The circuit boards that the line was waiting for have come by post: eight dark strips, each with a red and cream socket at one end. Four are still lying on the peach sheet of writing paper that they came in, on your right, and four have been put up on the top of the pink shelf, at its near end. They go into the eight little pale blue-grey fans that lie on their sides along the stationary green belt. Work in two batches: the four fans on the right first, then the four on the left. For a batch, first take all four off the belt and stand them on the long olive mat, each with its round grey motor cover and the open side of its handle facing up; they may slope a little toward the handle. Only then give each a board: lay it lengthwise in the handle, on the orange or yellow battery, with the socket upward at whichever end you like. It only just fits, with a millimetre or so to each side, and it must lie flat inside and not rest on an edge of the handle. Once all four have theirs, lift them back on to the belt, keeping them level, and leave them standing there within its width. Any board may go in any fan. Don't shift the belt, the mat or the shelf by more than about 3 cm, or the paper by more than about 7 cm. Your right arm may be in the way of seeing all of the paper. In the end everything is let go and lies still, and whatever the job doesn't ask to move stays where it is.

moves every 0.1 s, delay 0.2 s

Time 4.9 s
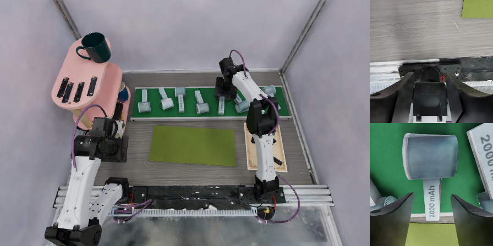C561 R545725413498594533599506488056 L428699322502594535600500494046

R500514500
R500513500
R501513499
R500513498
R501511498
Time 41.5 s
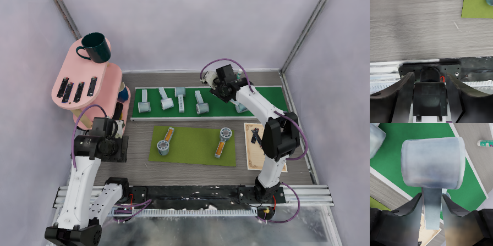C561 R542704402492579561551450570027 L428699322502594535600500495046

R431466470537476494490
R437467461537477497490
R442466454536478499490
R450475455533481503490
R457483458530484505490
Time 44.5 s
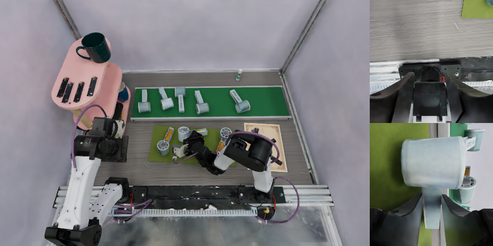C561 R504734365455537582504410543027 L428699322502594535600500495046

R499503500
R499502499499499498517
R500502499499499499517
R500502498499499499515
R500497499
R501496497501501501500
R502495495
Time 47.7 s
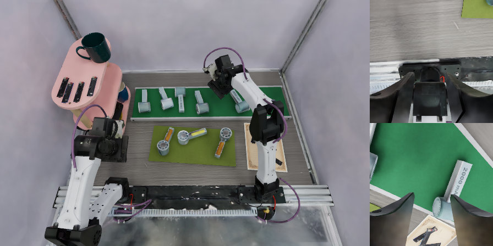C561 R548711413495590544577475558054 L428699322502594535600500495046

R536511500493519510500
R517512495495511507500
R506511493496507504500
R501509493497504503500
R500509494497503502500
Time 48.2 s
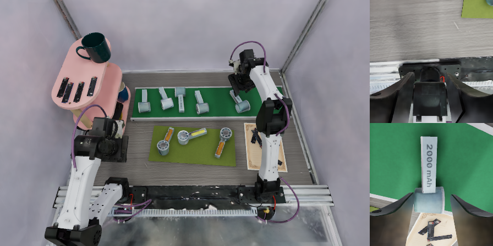C561 R567715415496594534593491536054 L428699322502594535600500495046

R501507495498503501500
R501505497499503501500
R502505497
R502505497
R502503498
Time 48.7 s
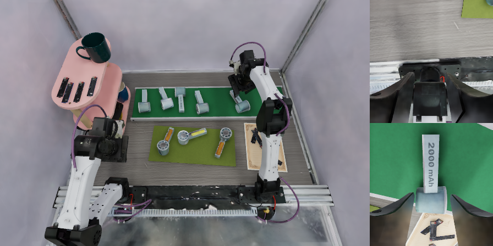C561 R567716414495594533593493535054 L428699322502594535600500495046

hold
R500496502
R500495503
R500495502
R500495501
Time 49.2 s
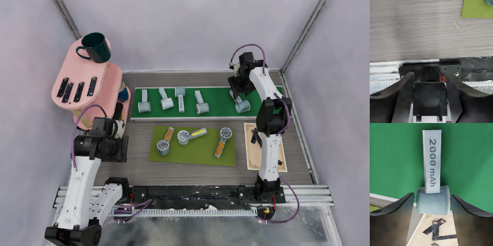C561 R567719413495595530594495533054 L428699322502594535600500495046

R500495500
R500496500
R500496500
R500496500
R500496500
R500496500
R500496500
R500496500
R500496500
R500497500
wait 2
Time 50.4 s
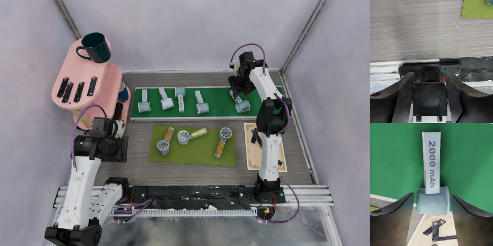C561 R567718414495595532594494533054 L428699322502594535600500495046

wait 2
R500505504501499500500
R499511508503499500500
R499523509502500500500
R499534508
R499533506500500500500
R500529504499500500500
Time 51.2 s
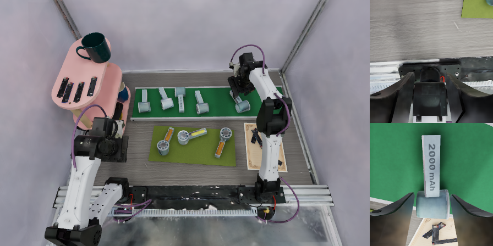C561 R566721414494594533594494533054 L428699322502594535600500495046

R500521504
R500518504
R500517502
R500517500
R500517500
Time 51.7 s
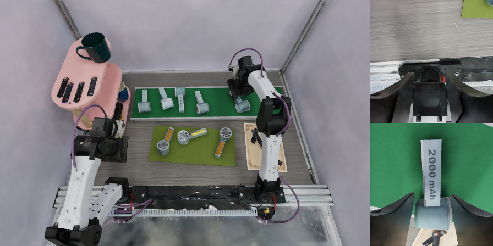C561 R566725415494594534594494533054 L428699322502594535600500495046

R500517499497499500500
R500516499497499499500
R500515499497499499500
R500513499
R501508499
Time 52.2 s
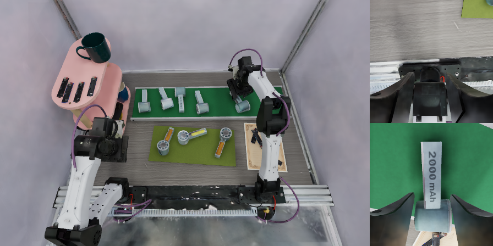C561 R566725416494594534594494533054 L428699322502594535600500495046

hold
R500498500
R500497500
R501497500
R501497500
R500497500
R500497500
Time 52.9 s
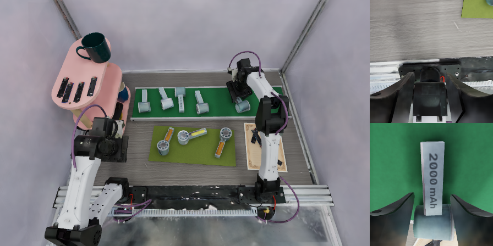C561 R566729415494595531594495534054 L428699322502594535600500495046

R500497500
R500497500
R500497500
R500497500
R500498500
R500498500
R500498500
R500498500
R500498500500500500460
R500498500500501500460
R500498500500501500469
R500498500500501501486
R500498500500501501486
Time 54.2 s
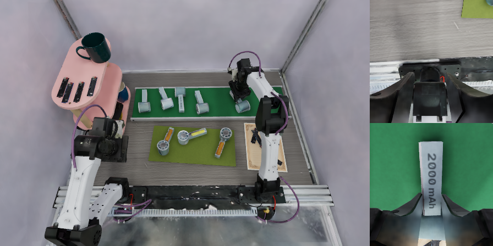C561 R567729415495595532594494534027 L428699322502594535600500495046

R500498500500500501486
R499493496499500500490
R500488492497500500490
R500472489
R502456486
R495439492505496498490
R489427497512492496490
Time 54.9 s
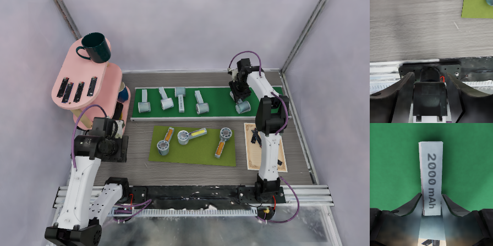C561 R567729413495596529594495534027 L428699322502594535600500495046

R471428500519483493490
R452433503524474489490
R431453496527464485490
R419474490528459482490
R418488480529458481490
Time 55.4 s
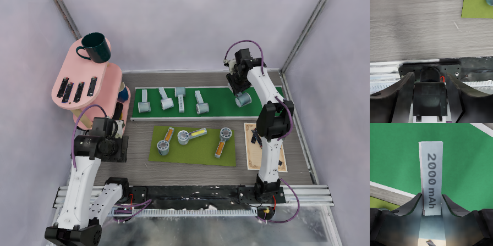C561 R558707411494591541587485547027 L428699322502594535600500495046

R420487480532458482490
R426481475536460484490
R429474471540461487490
R436471463542463489490
R440470456542464491490
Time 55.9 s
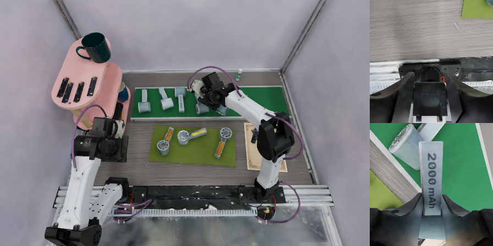C561 R527709393483582554543457579027 L428699322502594535600500495046

R450471448543466493490
R458472443543467496490
R469480440541470499490
R476485440539472502490
R482497452533478505490
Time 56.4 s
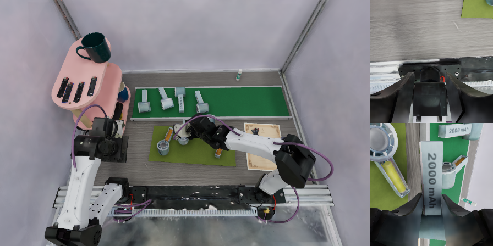C561 R509710368462565566497428570027 L428699322502594535600500495046

R487508463527483506490
R490517482520491507490
R492523493515496508490
R493524502510500507490
R495520504508502508490
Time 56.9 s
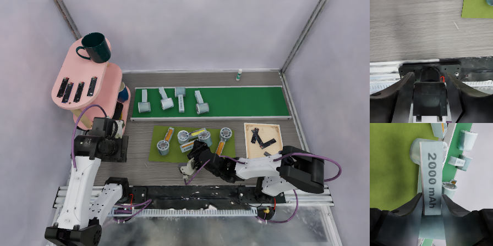C561 R506722344441549564471413541027 L428699322502594535600500495046

R494508505508502509490
R493502505507502509490
R494499504506502508490
R496501502505501505490
R498502501503501504490
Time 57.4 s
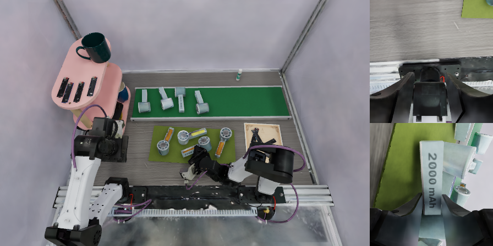C561 R507734344441548566470412537027 L428699322502594535600500495046

R499503500502500503490
R500503500
R500503499
R500503499
R500503499
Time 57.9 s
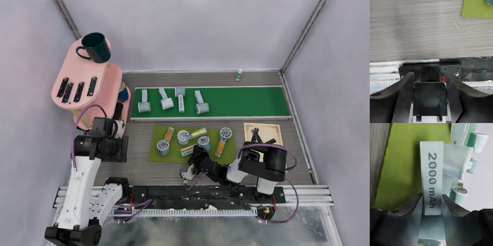C561 R506734345440543567473410534027 L428699322502594535600500495046

R500503499
R500503499
R500503499
R500503499
R500503498
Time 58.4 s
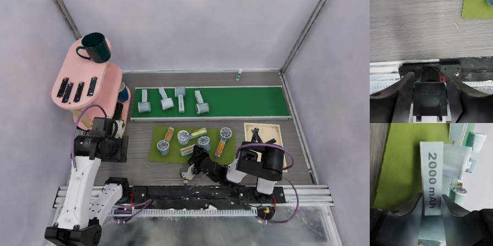C561 R506734345440542568475409534027 L428699322502594535600500495046

R501503498
R501503498
R501503498
R501503499
R501503499
R501503499
R501503499
R501503499
R501502499
R501502499
R501502499
R501502499
R501502499
R501502499
R501502499
R501502500
R501502500500501499517
R501502500500501499517
R502501500500501499515
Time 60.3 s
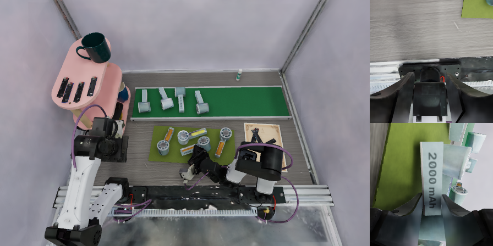C561 R506734345440541568475409533028 L428699322502594535600500495046

R500494502
R502494501
R503494499502502501500
R505495494501503501500
R507495490501503501500
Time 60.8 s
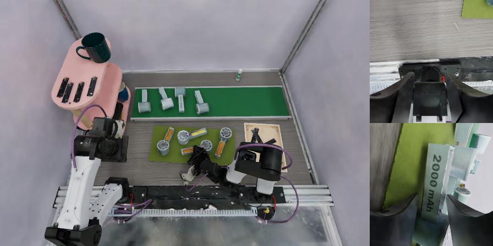C561 R506736344440544567473410535042 L428699322502594535600500495046

R509493486501503499500
R511492485501503498500
R511485483501502496500
R511478484501502496500
R509464488502502497500
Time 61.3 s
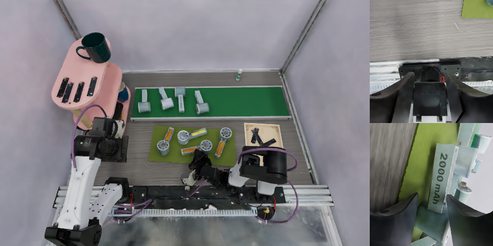C561 R508736337441546567471411535043 L428699322502594535600500495046

R508455493503503498500
R506445498503503498500
R501436501503503498500
R499431506502502498500
R500431509501502497500
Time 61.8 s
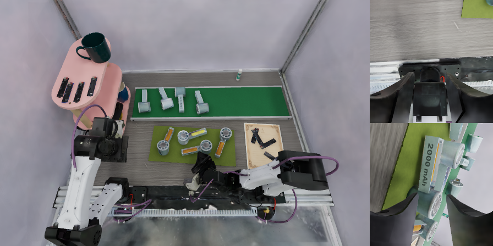C561 R510724331441548565468412536043 L428699322502594535600500495046

R509449519499503492500
R516465528497504488500
R532490542493507483500
R542505548491508481500
R552514548487509481500
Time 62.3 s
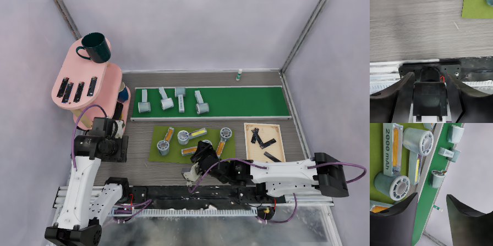C561 R512705337447553566466415541043 L428699322502594535600500495046

R556518545484509483500
R559518536480508486500
R561518530478508490500
R564516519476508495500
R564516511474509499500
